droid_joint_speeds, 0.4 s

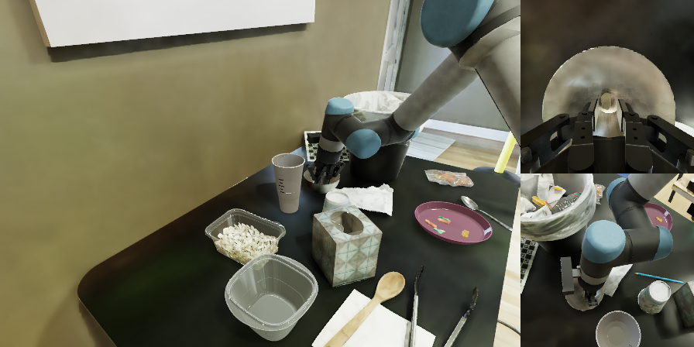R joints -205 -45 95 -154 -89 5, 696 -174 36, 21 -9 -97, -50 -87 -3, 24. Camera 207 598 553, 63 -62 -47, -71 -70 -4

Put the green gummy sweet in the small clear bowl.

[-0.11, -0.54, 0.45, 0.09, 0.02, -0.11, 0.72]
